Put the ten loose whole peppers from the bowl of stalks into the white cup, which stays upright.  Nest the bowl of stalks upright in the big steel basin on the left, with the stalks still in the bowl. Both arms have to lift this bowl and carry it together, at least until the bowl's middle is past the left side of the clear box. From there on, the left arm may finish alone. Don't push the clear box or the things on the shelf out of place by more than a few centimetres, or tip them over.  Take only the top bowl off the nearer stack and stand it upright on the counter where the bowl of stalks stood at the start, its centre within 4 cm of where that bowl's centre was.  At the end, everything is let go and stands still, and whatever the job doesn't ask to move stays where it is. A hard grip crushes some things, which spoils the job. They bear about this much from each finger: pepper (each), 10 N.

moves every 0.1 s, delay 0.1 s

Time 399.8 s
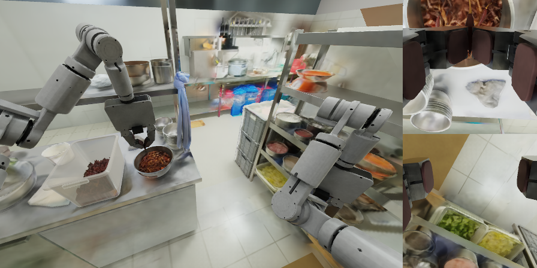C535 R616658326501600501425500567101e572613306 L429614384489596527408500462013e381554327 E500536

L493489493503495501500e494489497
L497496498e497496499
hold
hold
hold
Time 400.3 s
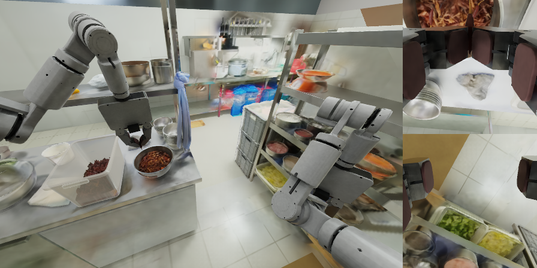C535 R616658326501600501425500567101e572613306 L427610382486594529410500456013e378549325 E500536

hold
L497500501e495501499
L489500505501501498500e486504497
L477499511502502497500e473510494
L465500515503502496500e462514490
L454500518504502495500e452518484
L441500519505502495500e445522478
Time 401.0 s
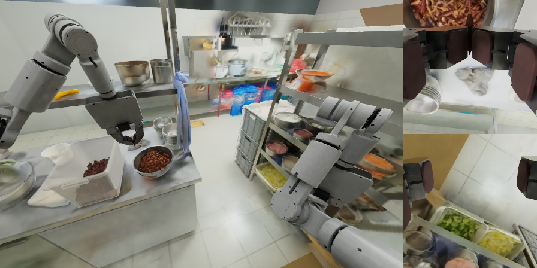C535 R616658326501600501425500567101e572613306 L415609386491594533409505459013e366553321 E500536

L430501517506502496500e441525470
L420501513508501497500e438528462
L410502508509500499500e439531454
L403503501509499501500e442532447
L399503493509498503500e448531441
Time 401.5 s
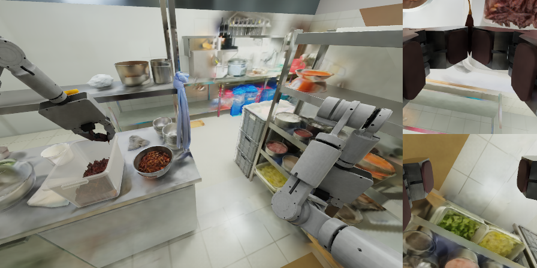C535 R616658326501600501425500567101e572613306 L376610393496589546408514465013e337566303 E500536

L398502484509498505500e454530437
L399502476508497506500e461528435
L405502470506496508500e470524436
L414501466505496509500e477520440
L426500465504496508500e484517446
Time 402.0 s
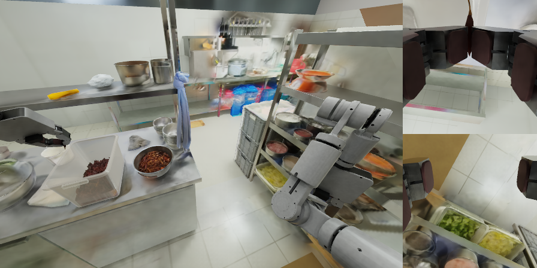C535 R616658326501600501425500567101e572613306 L325610383485580558407508464013e316580272 E500536

L439500467503496507500e489514454
L456499474502497506500e493509466
L474500484501498504500e497505481
L490500494e499502493
L499501498
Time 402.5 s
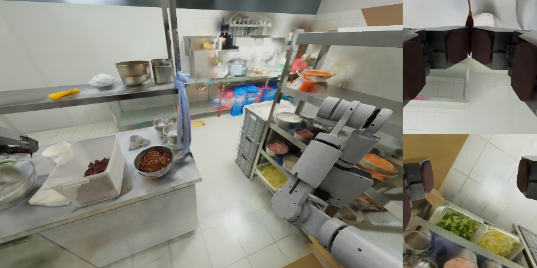C535 R616658326501600501425500567101e572613306 L301610371474576560409500459013e311585253 E500536

hold
hold
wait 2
L499500505e500500502
L497501518501501499500e501500506
L494503534503502498500e502501509
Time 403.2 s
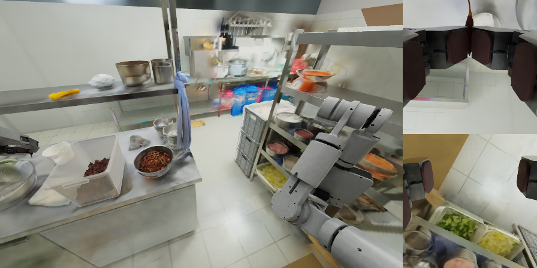C535 R616658326501600501425500567101e572613306 L301609373474575560408500460013e312585254 E500536

L490508547504502497500e503503512
L485515556505501497500e505505515
L479523561505500498500e507507518
L472534561504499499500e508510520
L465544558504498500500e510512520
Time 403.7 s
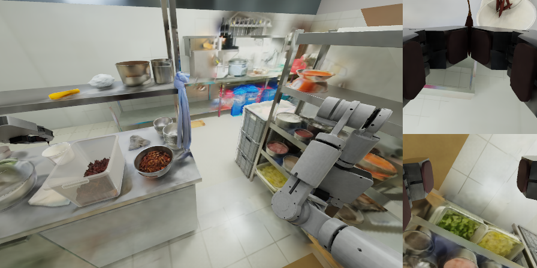C535 R616658326501600501425500567101e572613306 L292615401478570568408508462013e314588261 E500536

L460553550503497501500e511515518
L458560539501496502500e511516518
L458563529500495504500e512517516
L461561519499496505500e511517512
L467555510499497504500e510515509
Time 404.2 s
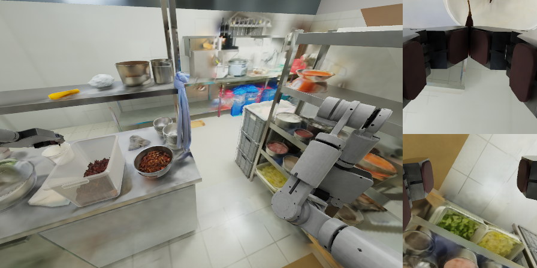C535 R616658326501600501425500567101e572613306 L270641423470565570410505456013e319595270 E500536

L474543503499497503500e507512506
L485527500499498502500e505507503
L495511500e502503501
L500502500
hold
